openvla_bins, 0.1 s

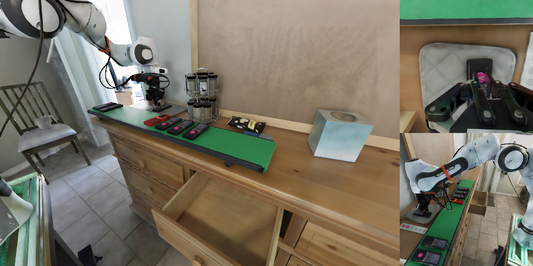R -259 -177 949, 5 89 45, -83 -21 52, 19. Camera 335, -4 -88 -47

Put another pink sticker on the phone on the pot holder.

128 130 129 128 128 128 0
